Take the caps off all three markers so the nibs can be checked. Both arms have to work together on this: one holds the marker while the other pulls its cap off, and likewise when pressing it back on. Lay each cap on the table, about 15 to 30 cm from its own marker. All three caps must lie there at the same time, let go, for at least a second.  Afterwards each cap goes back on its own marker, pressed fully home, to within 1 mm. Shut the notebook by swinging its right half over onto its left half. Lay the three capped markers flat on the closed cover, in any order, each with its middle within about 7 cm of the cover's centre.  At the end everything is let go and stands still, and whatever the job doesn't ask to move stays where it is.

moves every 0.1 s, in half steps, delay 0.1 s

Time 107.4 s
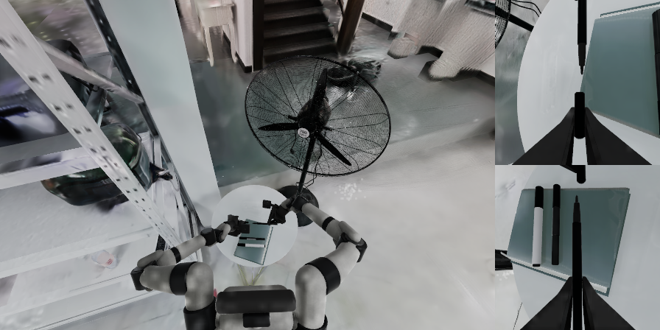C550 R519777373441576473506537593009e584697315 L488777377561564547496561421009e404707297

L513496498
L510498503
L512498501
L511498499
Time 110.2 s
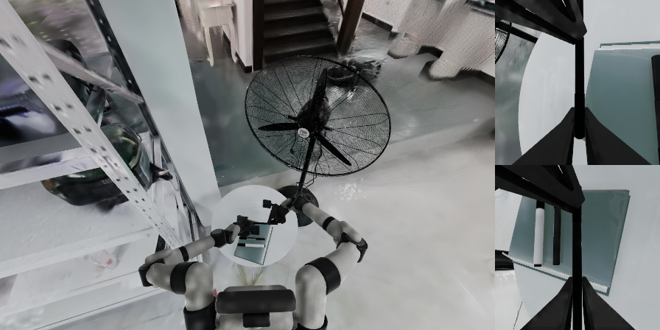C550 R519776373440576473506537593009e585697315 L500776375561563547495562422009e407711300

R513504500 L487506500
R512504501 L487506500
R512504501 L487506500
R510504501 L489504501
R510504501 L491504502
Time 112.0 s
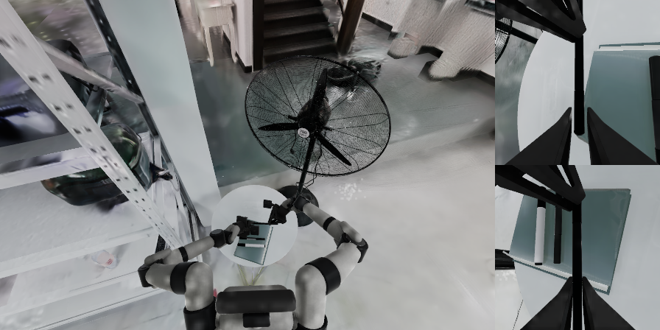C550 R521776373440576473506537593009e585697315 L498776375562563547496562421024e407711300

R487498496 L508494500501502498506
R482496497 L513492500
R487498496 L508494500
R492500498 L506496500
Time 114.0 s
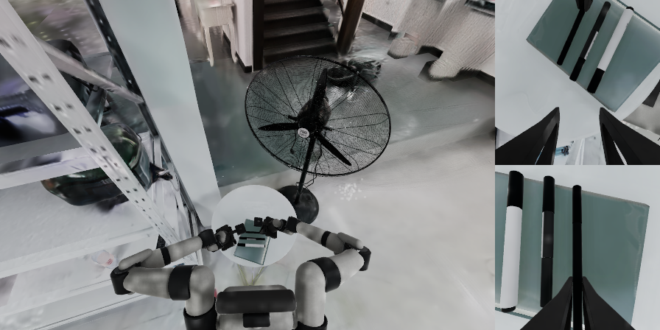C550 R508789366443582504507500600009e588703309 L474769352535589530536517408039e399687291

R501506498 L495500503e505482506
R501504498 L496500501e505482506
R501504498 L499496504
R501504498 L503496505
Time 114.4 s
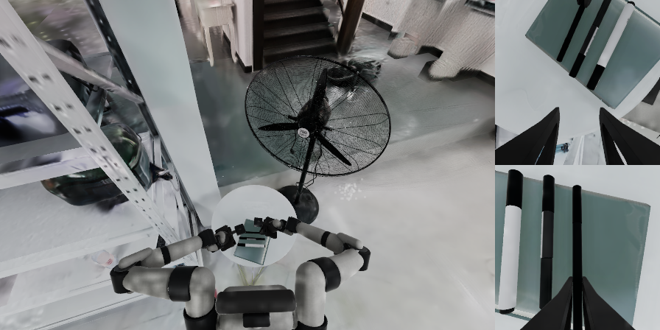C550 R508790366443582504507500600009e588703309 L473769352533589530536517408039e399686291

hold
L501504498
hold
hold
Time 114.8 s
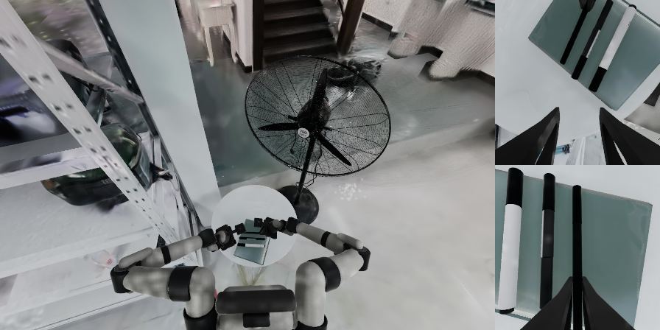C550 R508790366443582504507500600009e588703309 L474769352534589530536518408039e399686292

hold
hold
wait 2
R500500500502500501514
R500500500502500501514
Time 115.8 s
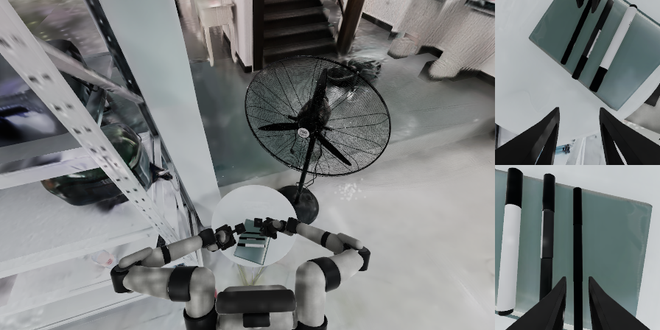C550 R508790366442582504507500600022e588703309 L474769352534589531536518408039e399685292

hold
R498496499
R498494499
R500490500
R502488501
R504482501
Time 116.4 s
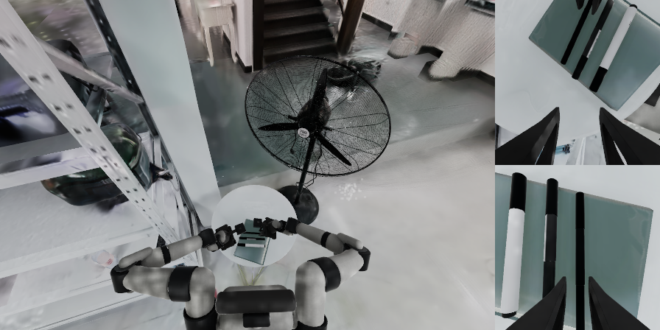C550 R507789366442581504506500600022e588703309 L473769352534589531536518408039e399685292

R505474504
R507454504
R512440503
R532432503
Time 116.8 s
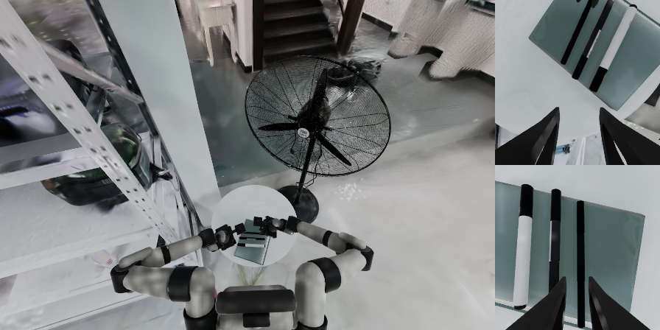C550 R507783365442581504506500600022e590699308 L473769352534589531536518408039e399685292

R558434502
R560450503
R544462505
R522472504
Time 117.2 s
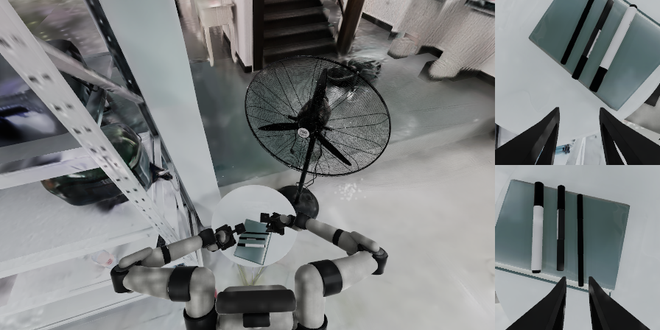C550 R517773364443582504507500600022e595689303 L473769352534589531536518408039e399685292

R513476504
R509484505
R507488504
R501490504
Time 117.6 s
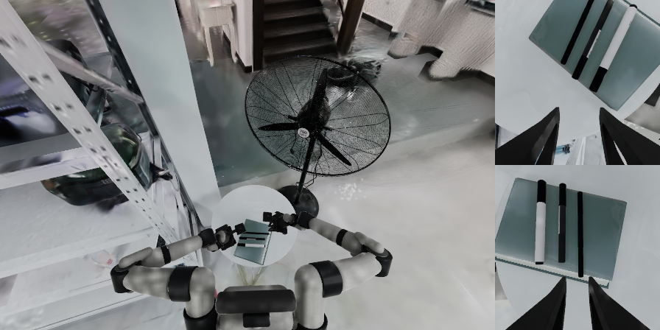C550 R519771364443582504507500600022e596687302 L473769352534589531536518408039e399685292

R500490506
R498490506
R498490506
R499494504
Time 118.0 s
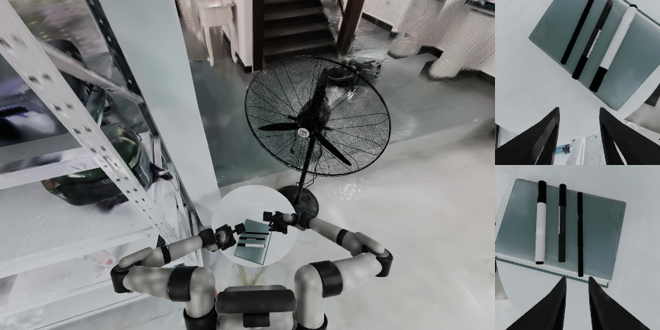C550 R519770365443582504507500600022e596687301 L473769352534589531536518408039e399685292

hold
hold
hold
hold
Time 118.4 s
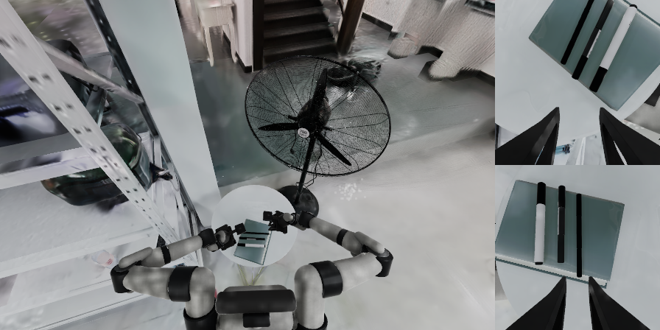C550 R519770365443582504506500600022e596687301 L473769352534589531536518408039e399685292

hold
hold
hold
hold
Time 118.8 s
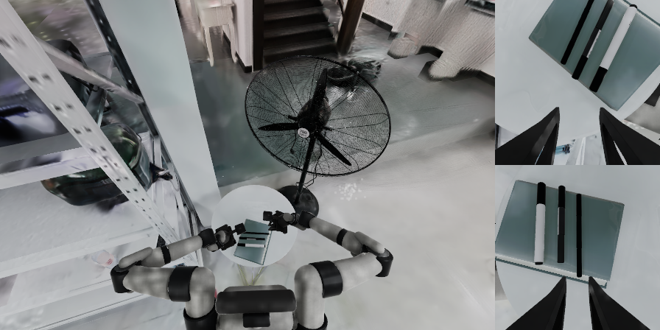C550 R519770365443582504506500600022e596687301 L473769352534589531536518408039e399685292

hold
hold
hold
hold
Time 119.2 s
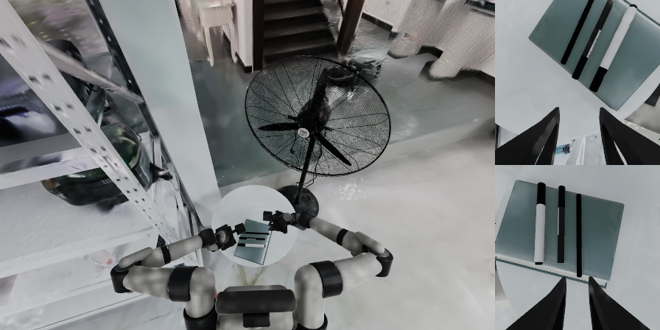C550 R519770365443582504506500600022e596687301 L473769352534589531536518408039e399685292

done
